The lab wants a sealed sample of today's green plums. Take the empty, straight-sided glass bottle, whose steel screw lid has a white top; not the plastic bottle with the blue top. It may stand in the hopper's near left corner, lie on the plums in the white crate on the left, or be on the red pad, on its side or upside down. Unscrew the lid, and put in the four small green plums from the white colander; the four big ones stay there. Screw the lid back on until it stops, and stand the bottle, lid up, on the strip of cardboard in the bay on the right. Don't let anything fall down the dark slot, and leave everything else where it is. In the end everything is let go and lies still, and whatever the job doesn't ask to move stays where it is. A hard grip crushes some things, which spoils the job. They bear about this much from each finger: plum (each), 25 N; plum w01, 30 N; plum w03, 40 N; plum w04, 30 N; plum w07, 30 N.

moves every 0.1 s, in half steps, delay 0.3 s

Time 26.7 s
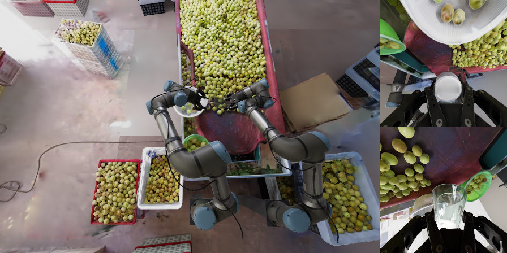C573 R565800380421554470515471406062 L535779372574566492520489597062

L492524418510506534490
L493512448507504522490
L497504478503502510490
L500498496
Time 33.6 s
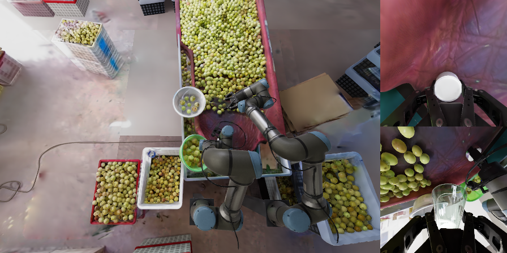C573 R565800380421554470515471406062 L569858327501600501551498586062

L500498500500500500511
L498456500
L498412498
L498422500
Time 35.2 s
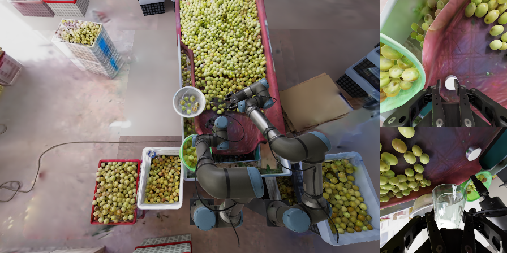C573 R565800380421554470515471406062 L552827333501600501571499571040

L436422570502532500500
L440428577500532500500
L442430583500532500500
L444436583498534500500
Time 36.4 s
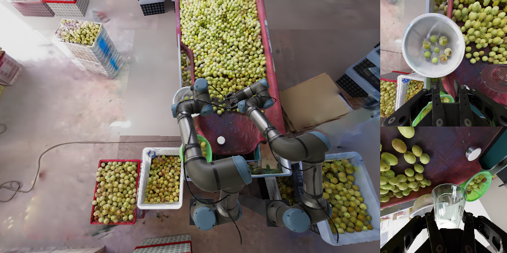C573 R565800380421554470515471406062 L518787373500600500599500516040

L483486523498508500500
L500504498
hold
hold
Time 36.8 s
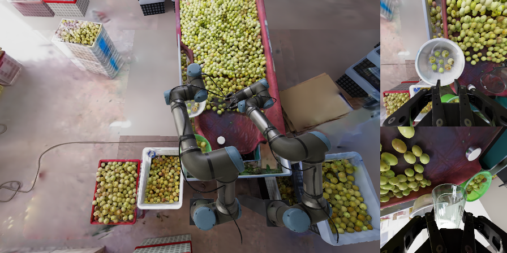C573 R565800380421554470515471406062 L510777386501600500600499499040

hold
L493550516500492500500
L474662545500470500500
L461760560500452500500
L470694538500464500500
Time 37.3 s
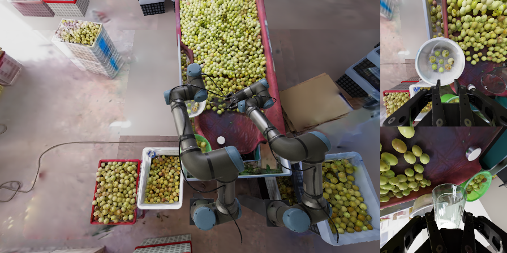C573 R565800380421554470515471406062 L510778386500600500600500499040

L483632517500476500500
L492550504500490500500
L494536504500492500500
hold
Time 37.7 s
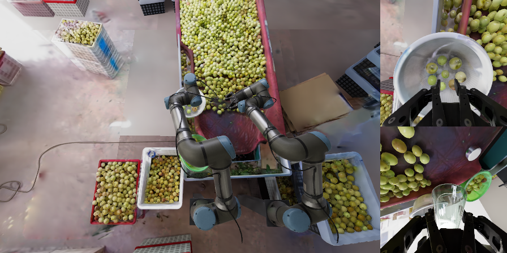C573 R565800380421554470515471406062 L505813394500600500598500521040

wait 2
L498520500
L498560500
L498580498
L498554498
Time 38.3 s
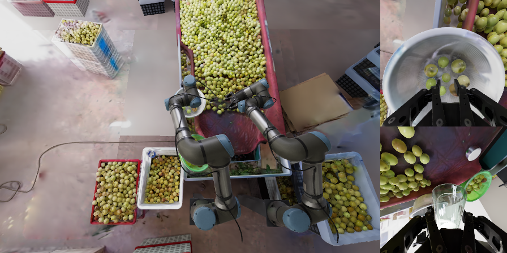C573 R565800380421554470515471406062 L504818395500600500597500525040

L498518498
hold
hold
hold
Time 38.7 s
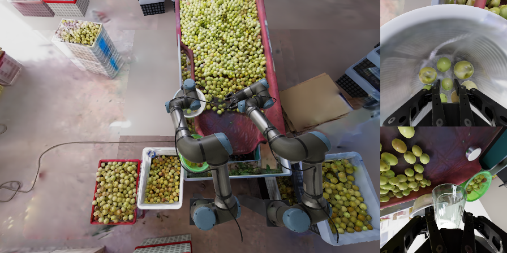C573 R565800380421554470515471406062 L504828395500600500597500525040

L500502500500502500492
L500502500500502500492
L500502500500500500492
hold
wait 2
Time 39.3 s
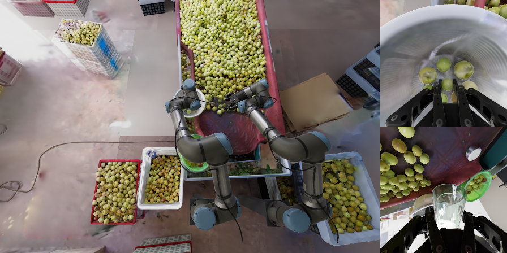C573 R565800380421554470515471406062 L504828395500600500597500524033

hold
L500500500500500500505
L500500500500500500505
L500500500500500500505
hold
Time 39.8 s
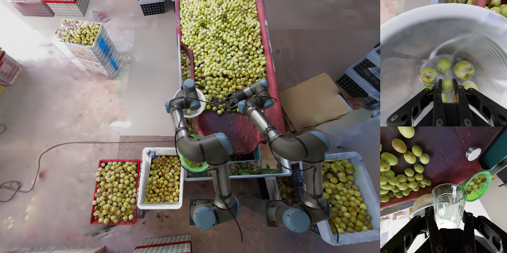C573 R565800380421554470515471406062 L504828395500600500597500525032

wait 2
L500500500500500500494
L500500500500500500494
L500500500500500500494
hold
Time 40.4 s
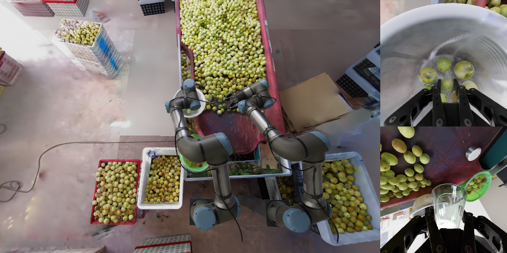C573 R565800380421554470515471406062 L504828395500600500597500525037

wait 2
L504460500500502494500
L506420498499504490500
L514398497503506476500
L522408495504508466500
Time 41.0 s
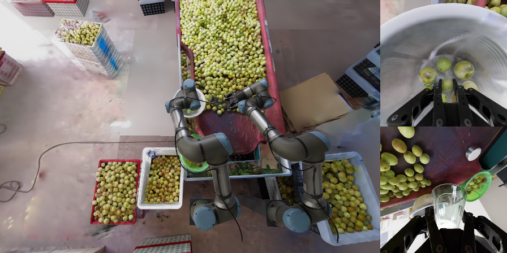C573 R565800380421554470515471406062 L504828394501600500597499525031

L534422490506510458500
L541426488506512458500
L547430485506510460500
L551434481506510460500
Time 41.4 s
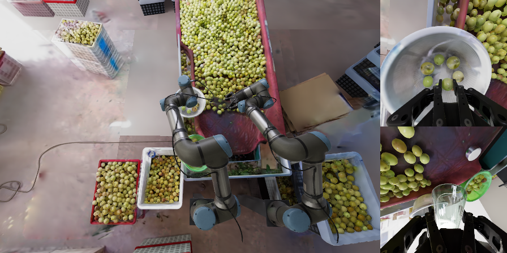C573 R565800380421554470515471406062 L507814393517598500596483521031

L553434483506510460500
L553436481506512458500
L553436481504512458500
L551432481506510458500
